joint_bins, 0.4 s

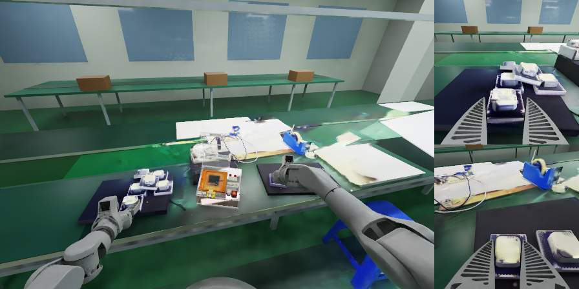R joints -40 -25 -27 -67 52 -34 -28, 629 -312 57, 75 -13 -65, -18 -98 -1, 53. L joints 97 32 -4 -110 -38 17 19, 413 413 78, 89 17 -43, 19 -98 0, 78. Base. Camera -117 26 685, 87 0 -50, 0 -100 1

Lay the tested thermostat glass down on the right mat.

128 128 128 128 128 128 128 99 127 128 128 129 129 127 128 166 128 128 128
